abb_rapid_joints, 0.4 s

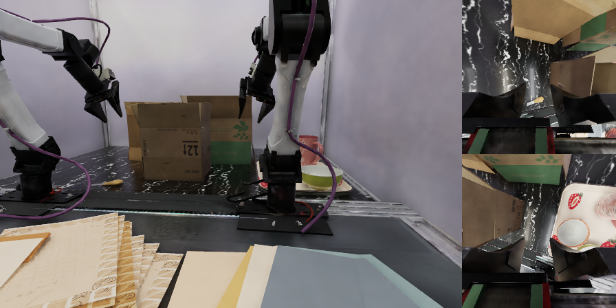R joints 7 68 68 -56 -15 3, 260 -221 203, 50 33 -80, 23 -94 -25, 57. L joints -2 63 61 -47 12 -15, 278 255 201, 64 -22 -73, 3 -95 32, 58. Camera -557 -257 250, 97 12 -20, 12 -99 0
T_ROB_R: MoveAbsJ [7.5,68.1,67.7,-56.5,-15.3,3.5], vmax, fine, tool0;
T_ROB_R: g_MoveTo 57.0;
T_ROB_L: MoveAbsJ [-1.8,63.0,61.0,-47.0,11.9,-14.7], vmax, fine, tool0;
T_ROB_L: g_MoveTo 57.6;

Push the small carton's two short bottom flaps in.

T_ROB_R: MoveAbsJ [21.4,75.3,78.0,-58.2,-5.2,12.0], vmax, fine, tool0;
T_ROB_R: g_MoveTo 0.0;
T_ROB_L: MoveAbsJ [-12.1,68.0,70.6,-54.7,3.6,-17.9], vmax, fine, tool0;
T_ROB_L: g_MoveTo 0.0;
